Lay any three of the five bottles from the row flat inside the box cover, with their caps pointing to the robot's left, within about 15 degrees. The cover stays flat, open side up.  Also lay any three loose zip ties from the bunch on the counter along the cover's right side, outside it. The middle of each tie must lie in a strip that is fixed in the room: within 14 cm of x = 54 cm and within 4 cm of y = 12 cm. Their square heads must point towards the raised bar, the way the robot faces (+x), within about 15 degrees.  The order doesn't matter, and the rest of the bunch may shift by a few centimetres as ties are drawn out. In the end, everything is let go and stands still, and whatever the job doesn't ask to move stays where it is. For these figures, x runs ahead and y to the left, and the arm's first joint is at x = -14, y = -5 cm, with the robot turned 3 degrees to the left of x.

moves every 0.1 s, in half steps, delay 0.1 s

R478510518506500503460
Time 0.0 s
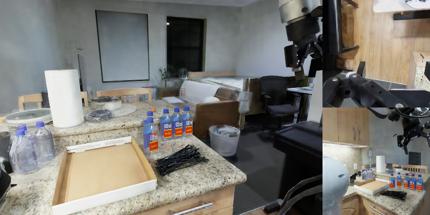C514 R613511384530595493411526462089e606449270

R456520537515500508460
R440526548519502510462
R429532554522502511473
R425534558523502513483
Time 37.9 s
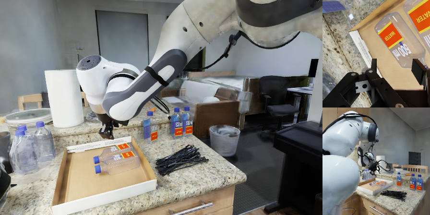C514 R452569426498582557479556420057e553475340

R586476538505526547500
R586476538505526547500
R585476536505526547500
R585476536505526547500
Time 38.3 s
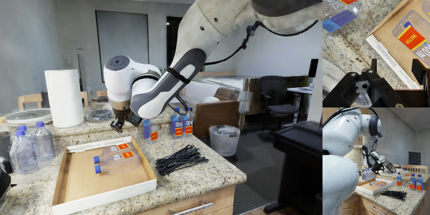C514 R460566436487577562455552427057e560470340

R582476535503526548500
R582476535501526549500
R581474536501526549500
R581476536501526549500
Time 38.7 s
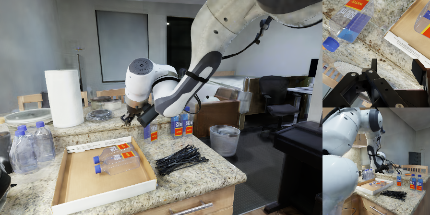C514 R469562446479570568435542437057e564467340

R579476537501526549500
R578476536500526550500
R570476533500526547500
R559478530498522542500
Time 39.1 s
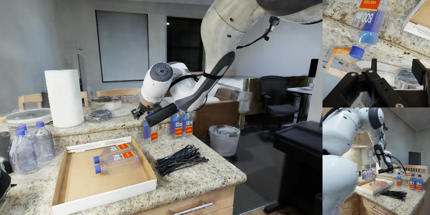C514 R479559454474561575418527449057e566467341

R549482524497518538500
R537490510495510525500
R532494505495506521500
R530498502494506519500
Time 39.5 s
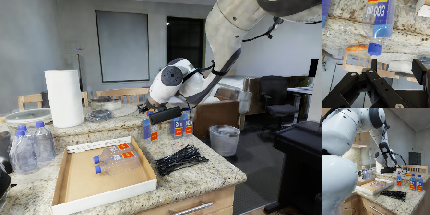C514 R485555460472554580410514458057e568466342

R530500500493506517500
R530502502492506515500
R530502502494504514500
R528502501495504512500
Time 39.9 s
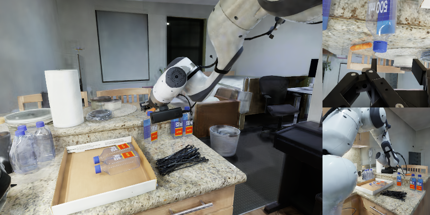C514 R487554463470551581408507462057e569466343

R528504501495504512500
R527506499494504510500
R523508497495504507500
R521510493496502505500
